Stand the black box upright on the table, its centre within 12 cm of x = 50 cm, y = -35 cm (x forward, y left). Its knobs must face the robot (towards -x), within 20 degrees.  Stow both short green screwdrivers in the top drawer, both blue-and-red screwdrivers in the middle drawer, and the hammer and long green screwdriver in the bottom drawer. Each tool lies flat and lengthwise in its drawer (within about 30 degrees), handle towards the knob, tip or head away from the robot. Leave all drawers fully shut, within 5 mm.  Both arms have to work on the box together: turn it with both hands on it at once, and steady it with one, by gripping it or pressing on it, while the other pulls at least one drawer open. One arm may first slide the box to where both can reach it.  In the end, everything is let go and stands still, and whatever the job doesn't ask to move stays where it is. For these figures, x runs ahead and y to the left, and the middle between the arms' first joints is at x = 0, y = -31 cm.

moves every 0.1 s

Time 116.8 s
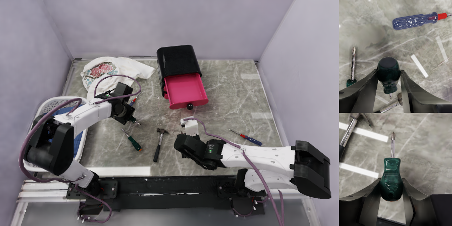C561 R523699320479571567595498532035 L455704353485591538551474582036

L507488491504465503490
L508488493504465504490
L502502496503472504490
L496514498503480505490
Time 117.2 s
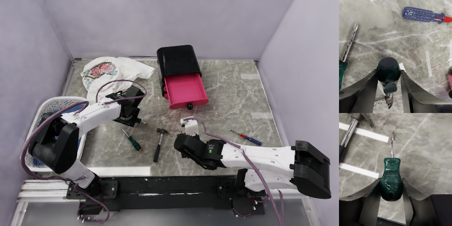C561 R523699320478571567595499532035 L461704350476591534529474592036

L491523501503487505490
L490528501503492505490
R504487505500501499490 L493523503503495504490
R507473510500502500490 L496515506505496504490
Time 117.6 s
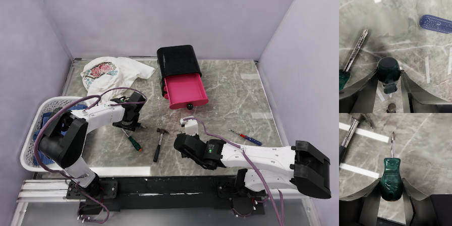C561 R522697320478571567595499532035 L459713348473591530524476594036

R510463514 L497507508505497503490
R516460517500503499490 L496503507505497503490
R521462517499502497490 L495503504504497504490
R523467516498501495490 L494503503503497505490
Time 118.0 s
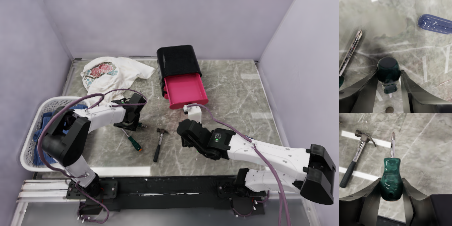C561 R523684328478568570596502528035 L460715350474591532523473594036

R523470518497501494490 L494502502503497505490
R523470519497500495490 L494501502502497505490
R521471518497500496490 L494500502503497505490
R519473521497500496490 L494500502502497505490
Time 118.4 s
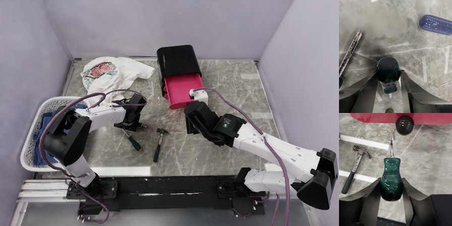C561 R528672336481568571597502525035 L460716350474591532523473594036

R518475522496500496490 L494500502502497505490
R516478523496499495490 L493501501502498505490
R515481526496499495490 L493500501502498505522
R513483527496499496490 L493499501502498505522
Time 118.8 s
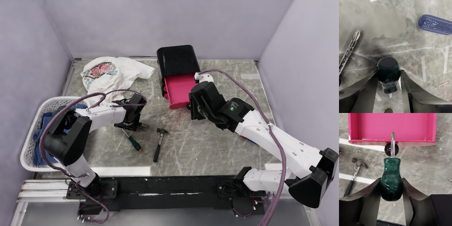C561 R531663346484568571598501522035 L460716350474591533522472593045

R511485528496499497490 L493498500502498505521
R509489532496500497490 L493496500501498505500
R506493535496499498490 L492495498501498506500
R504496535496499498490 L493494498501498506500
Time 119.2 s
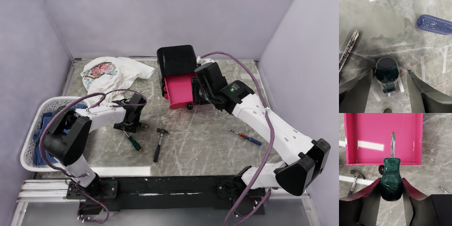C561 R533658358486569571598500520035 L460716351474591533522472593056

R501504536497500498490 L493486498501498505500
R498509533497500499490 L492479498501498506500
R496512530 L493473499501498505500
R496509525 L494470502502498505500
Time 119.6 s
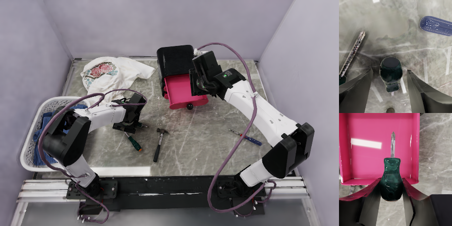C561 R533661368488573568598498519035 L459714349473591531523475594056

R495506522 L496467504504498504500
R494503519502500502490 L495468503503498504500
R494503517502501502490 L494470501503498504500
R495504515 L494471501503498504500
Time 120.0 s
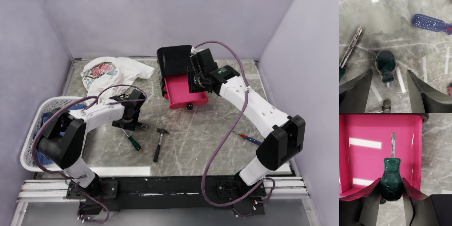C561 R531664373488573567598498519035 L460709350473591532523474594056

R496504513 L494474501503498504500
R498502512502501502490 L495475502503498504500
R498501512502501502490 L495475502503498504500
R498501513503501502490 L495475502504498504500
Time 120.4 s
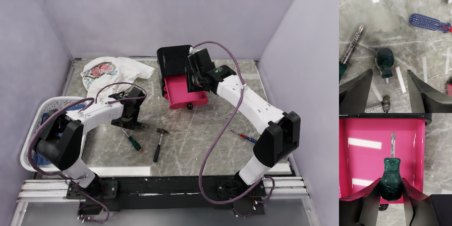C561 R530666375489573567598498519035 L460706350473591531523475594056

R498501512502501502490 L495476502504498504500
R499500509 L495478502504498504500
R500498507 L495481503504498504500
R500497505 L496483503504498504500
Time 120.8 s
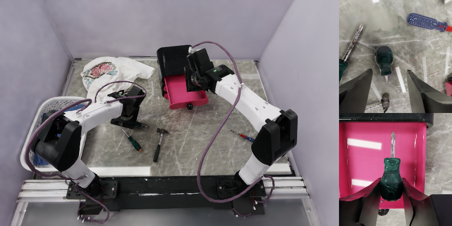C561 R529667377489573567598498519035 L459704350473591531523475594056

R500496505 L496483503504498503500
R501497505 L496483503504498503500
R501497504 L496483504505498503500
R500498503 L497485504504498503500
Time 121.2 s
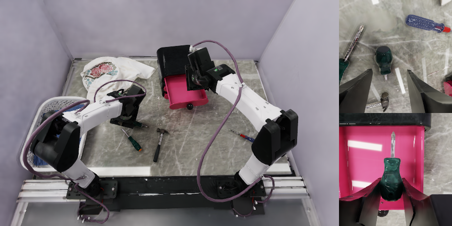C561 R530666378489572568598499518035 L459702350471590532522474594056

L497490502503499503500
L498497500
L498501498
L499502498
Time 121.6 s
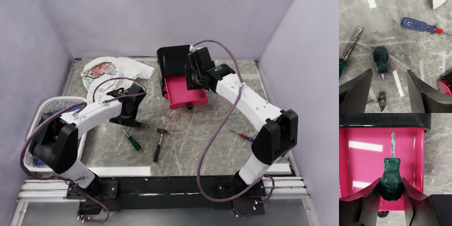C561 R530666378488572569598499518035 L458700351469589534522472593056

L500502499
L500502499
L501502499
L500502499
L501502499
L500502499
L500502499
L500502499
L500502499
L500502499
L500502499
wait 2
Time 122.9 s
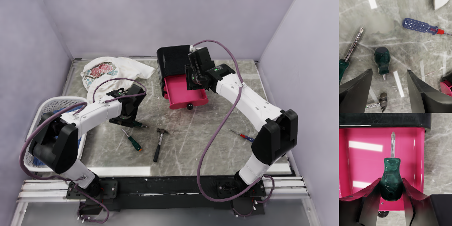C561 R530666378488572569598499518035 L458700350468589533522473594056

hold
hold
hold
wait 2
R504502496 L501500500499508500505
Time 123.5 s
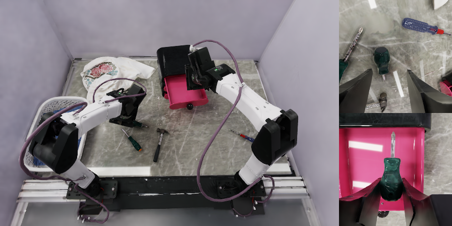C561 R530666378488572569598499518035 L458700350469589534522472593057

R507503493 L501500500499516502505
R507517493 L502499500499523503500
R507531493 L502498502499527503500
R506535493 L502497504499529504500
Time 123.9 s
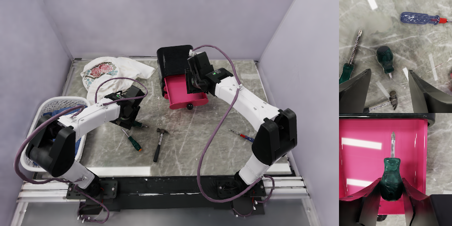C561 R531673377489574566598498518035 L459700349473588538541474588060

R504530497 L502498505499530504500
R502515501505499502490 L502499505500531504500
R501508502505499503490 L502499505500531504500
R502502501504499502490 L502499505501531504500
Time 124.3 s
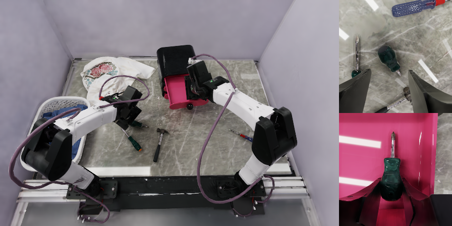C561 R531681376489574567598498519035 L458701349480588543564478574060

R503499500503500502490 L503498506502531504500
R504497499502500501514 L503498506502531503500
R505497497502500500512 L503497506502531503500
R506497496501500500512 L504497507503532503500
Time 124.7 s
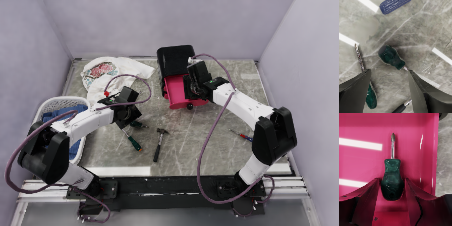C561 R530680377488572568598499519046 L458701349489588547583482553060

R506496496 L504497507504532503500
R507483493 L504497507504532502500
R507470491 L504496508505532502500
R507471491 L504495509505524500500
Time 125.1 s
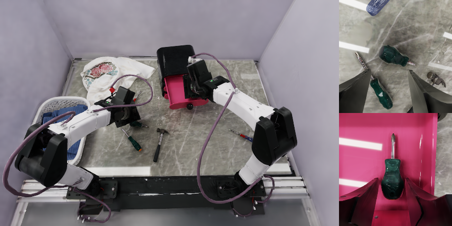C561 R530678378487572568598499519046 L458702349500587549595485528060

R507464490 L505495508505520500500
R509468486 L505495508504516499500
R509471484 L504496507504514499500
R509474484 L503495507504512499500
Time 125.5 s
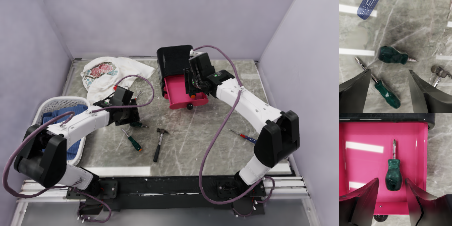C561 R530669377487570570598500519046 L459702350506586550598486513060

R508478484 L502496507504510499500
R508481485 L502495507504508498500
R508484486 L502495508504507498500
R508486487 L502495508503505498500
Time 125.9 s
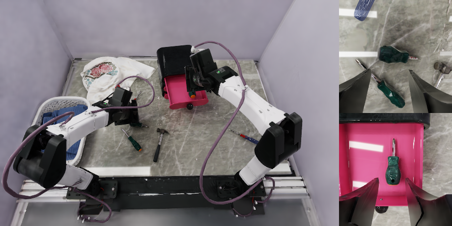C561 R531665376487571569598500519046 L459702350509586550599487506060

R508488488 L503495508504512498500
R508490489 L503495508505519499500
R507491490 L504495508506525499500
R506491491 L504496507507529499500
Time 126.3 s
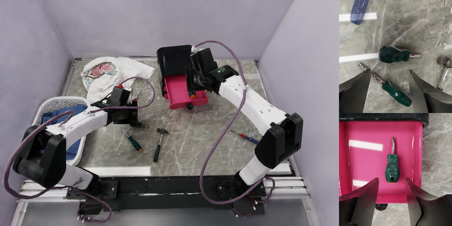C561 R531664375487572568598499519046 L458702350515586549599488492060

R506491491 L506495507507531499500
R506491492 L506495507508532499500
R506492493 L507494508508532498500
R504495495 L507495507508533498500
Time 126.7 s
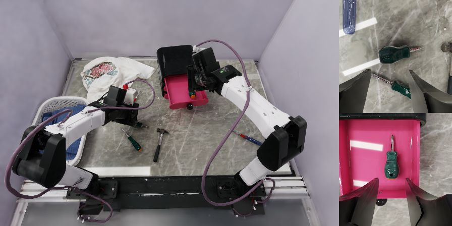C561 R532662374487571569598499519046 L458703350525585547594490469060

R503500498 L507495506508533497500
R501504500 L507496506508533497500
R501505500 L508497506507533496500
R500504501 L508498505507533496500
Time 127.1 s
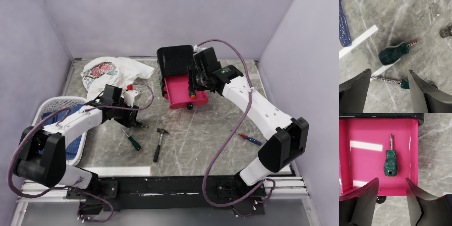C561 R533661373488571569598499519046 L459702351539582542580492441060

R500504501 L508499505506533496500
R500504501 L508498505506534496500
R499504501 L508495506506534495500
R499504501 L508494506506534494500
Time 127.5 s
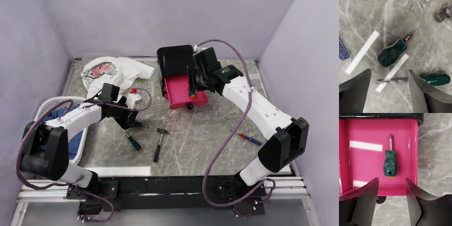C561 R533661373488571569598499518046 L459703351549581532560495420060

R499504501 L508494505506534494500
R499504501 L508495503505534493500
R499504501 L508495501504533493500
R499503501 L508495500504533492500
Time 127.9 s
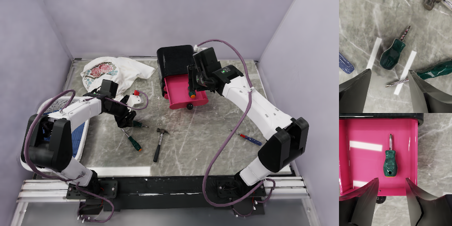C561 R533661373488571569598499518046 L460703352558579520535498406060

R499503501 L508495499503533491500
R499503500 L508496499503533491500
R500501500 L507496498502533490500
L507496496502532490500
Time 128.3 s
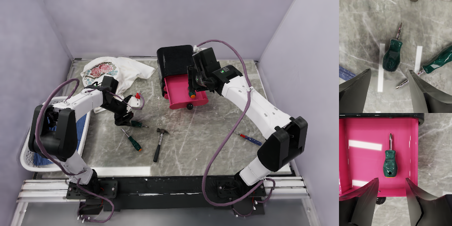C561 R533662373488572569598499518046 L461703353562578506510500400060

L506495495501530490500
L506495494500528490500
L506494494498520490500
L505495494497512491500
